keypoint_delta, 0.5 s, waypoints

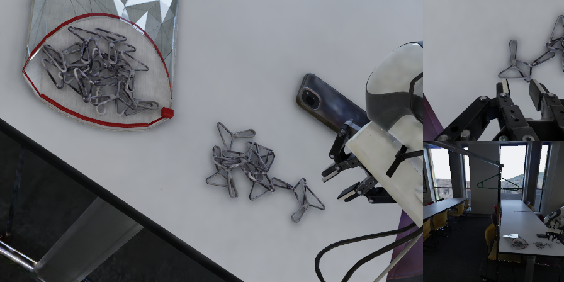R 540 626 391, 0 100 0, -75 0 66, 31. Camera 696, 41 76 50, 88 -47 0

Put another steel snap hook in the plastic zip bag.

R477538473496500503503499497
